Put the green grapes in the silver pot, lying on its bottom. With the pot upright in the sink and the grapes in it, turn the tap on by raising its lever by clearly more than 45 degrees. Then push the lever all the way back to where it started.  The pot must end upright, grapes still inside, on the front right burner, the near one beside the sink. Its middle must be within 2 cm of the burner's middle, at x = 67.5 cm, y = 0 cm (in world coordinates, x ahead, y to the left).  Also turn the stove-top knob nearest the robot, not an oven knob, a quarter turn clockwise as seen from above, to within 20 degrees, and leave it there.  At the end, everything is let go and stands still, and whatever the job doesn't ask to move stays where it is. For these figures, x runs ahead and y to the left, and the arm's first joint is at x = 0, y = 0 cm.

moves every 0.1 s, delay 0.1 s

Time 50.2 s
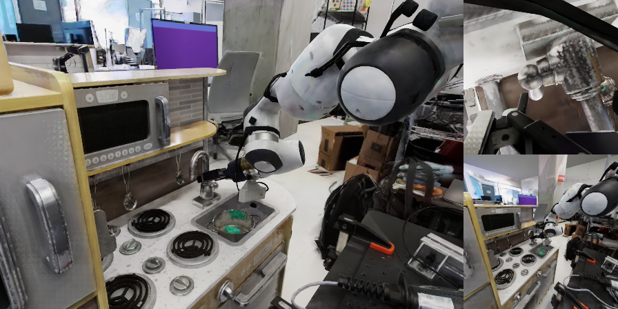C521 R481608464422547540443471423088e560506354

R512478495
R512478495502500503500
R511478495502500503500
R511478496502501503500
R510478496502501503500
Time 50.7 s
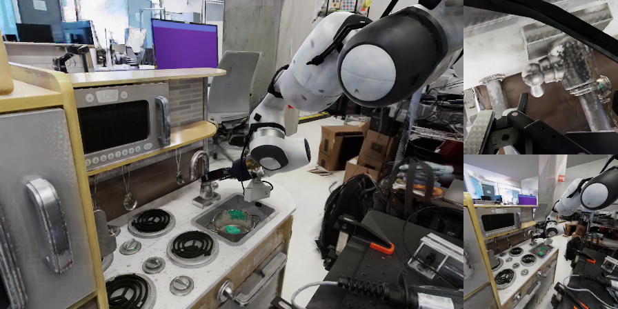C521 R484607463422548539444471423088e559500354

R508478497502501503500
R505479498503501504500
R503480499503501504500
R502481499503501504500
R502482500503501504500
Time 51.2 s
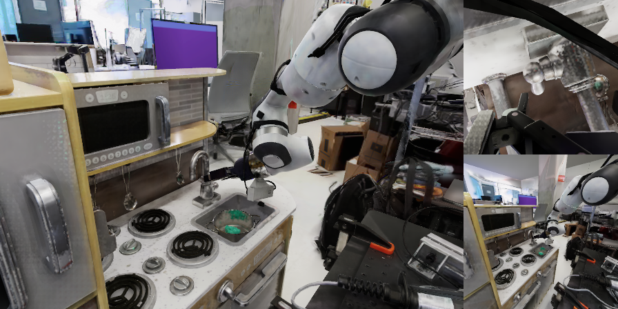C521 R486606462422549539443471423088e559497354

R502481501503501504500
R503484501502501503500
R505489500
R505496498
R504502497
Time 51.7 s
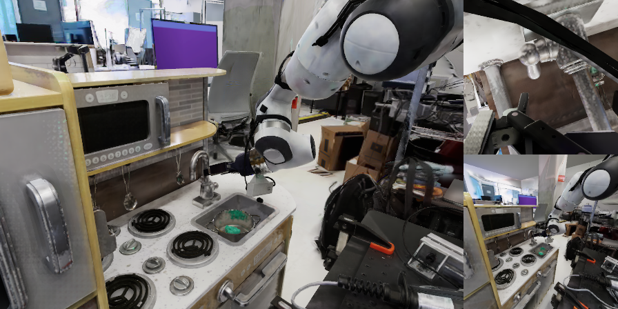C521 R486601463420545541444470423088e560493355

R502505497
R500505498
R499503500
R499502502
R499501502
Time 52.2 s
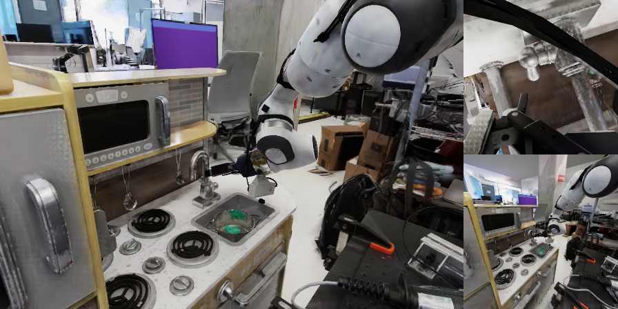C521 R487601461420545540444470423088e560491355

R499501502
R499501502
R499501502
R499501502
R499501502
R499501502
R499501502
R499502502
R500503501
R500503500
R500503500
hold
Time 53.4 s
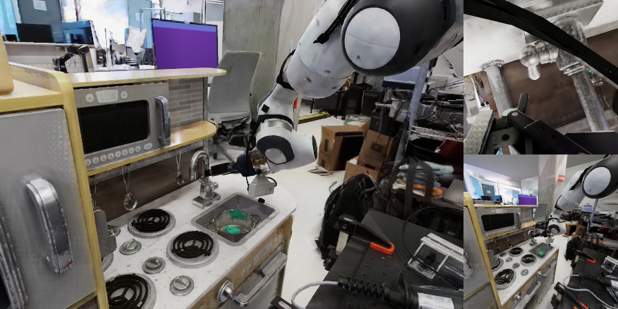C521 R486601462420545541444471423088e560492355

hold
hold
hold
hold
hold
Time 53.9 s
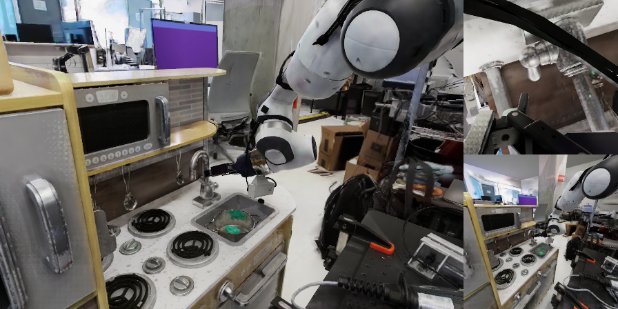C521 R486602462420545540444471423088e560493355

R509503495498497493500
R517506490496494486500
R525508485495491480500
R529508481494489477500
R532506478493489476500
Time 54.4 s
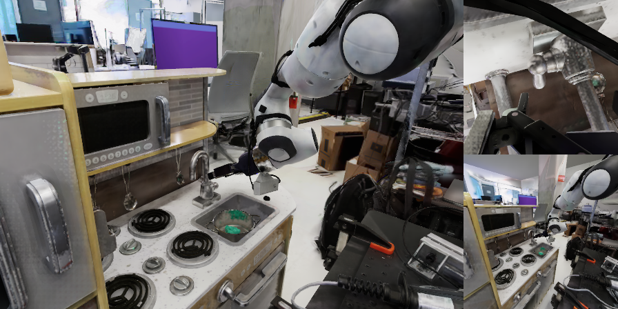C521 R490604461424555535446475420088e558492354

R534505477492489476500
R536504476492490476500
R537504475492490476500
R537505473492490476500
R537506472491489476500
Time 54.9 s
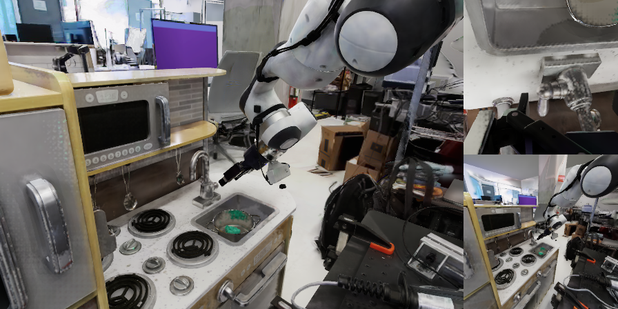C521 R500607457440577520451484414088e555489351

R535506471491490478500
R533505473491491481500
R530504476492492484500
R525503480493495489500
R523504482493496491500
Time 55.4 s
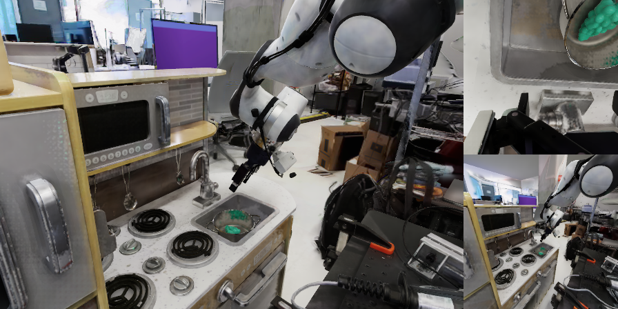C521 R508609451459591510457490410088e551487347

R521505483494496492500
R521505483494496491500
R521505483494496491500
R520506483494496491500
R520506484494496491500
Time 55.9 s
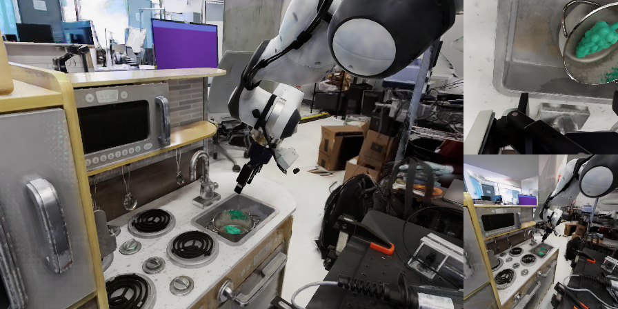C521 R512609449467594505460491409088e550487346

R519506485494497493500
R516505487495498495500
R514504489496499497500
R513504490496499497500
R512504490496499497500
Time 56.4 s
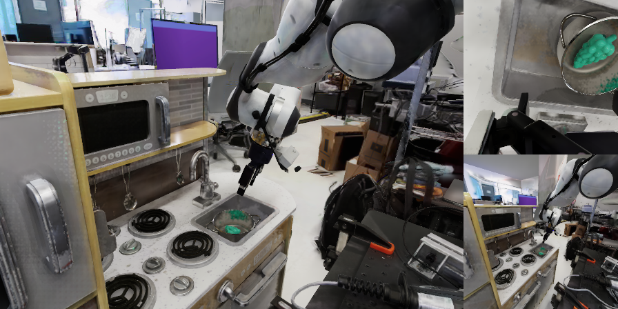C521 R514610448471596503462491408088e549487345

R512504490496499498500
R510503491497500498500
R507501494
R503499496
R500497498
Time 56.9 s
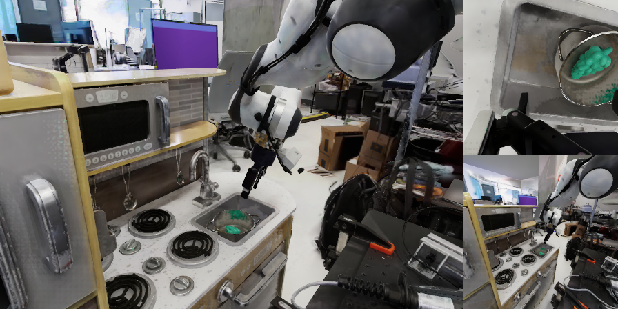C521 R517612446474597500463490408088e549487345

R498496499
R498496499
R498496499
R499497499
hold
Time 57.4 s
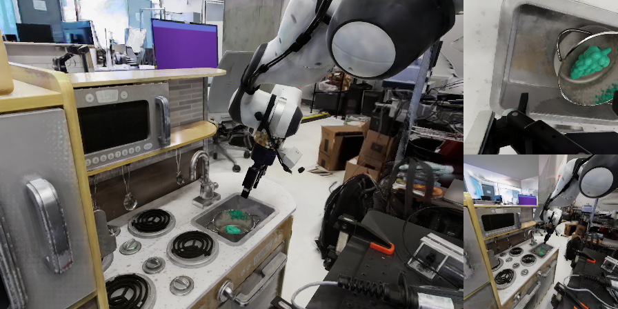C521 R517611445474597500462490408088e549486345

hold
hold
hold
hold
hold
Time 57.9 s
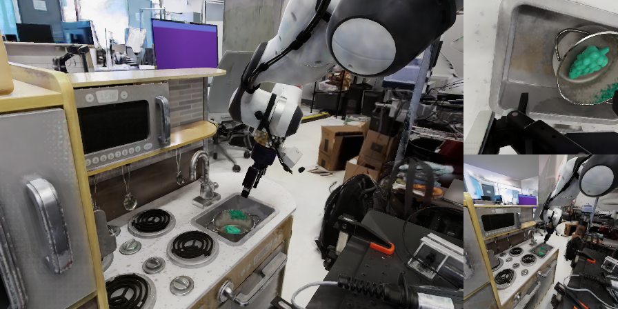C521 R517611445474597499462489408088e549486345

hold
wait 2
R498512502500500501460
R495524503500500501460
R493535504500500500460
R493541508501500500460
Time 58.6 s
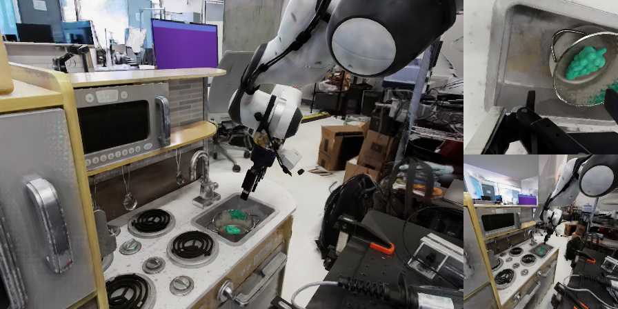C521 R516612443473596498462488408071e549487345

R493538511502500500462
R493535513503500500471
R492531513503501500480
R491527513503501500489
R491522512
